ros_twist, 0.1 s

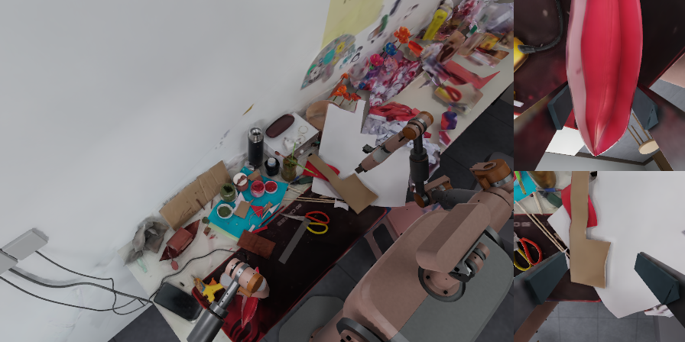R 380 -416 173, 30 1 -95, 0 -100 -1, 78. L 327 229 65, -14 -10 -99, -79 -59 17, 53. Camera 106 402 1299, 40 -36 -84, -67 -74 0

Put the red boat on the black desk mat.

right_twist: {linear: {x: 0.000, y: 0.000, z: 0.000}, angular: {x: 0.00, y: 0.00, z: 0.00}}
right_gripper: {position: 0.078}
left_twist: {linear: {x: 0.003, y: 0.003, z: -0.001}, angular: {x: 0.00, y: 0.00, z: 0.00}}
left_gripper: {position: 0.050}
